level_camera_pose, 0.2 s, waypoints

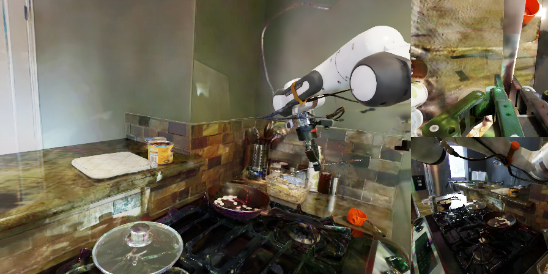R 449 265 912, 32 92 -20, -53 0 -85, 13. Camera 413, 1 18 98, 100 -6 0
R612566478532592480447500415013

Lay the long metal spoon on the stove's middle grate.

R605566470528594482446500416000
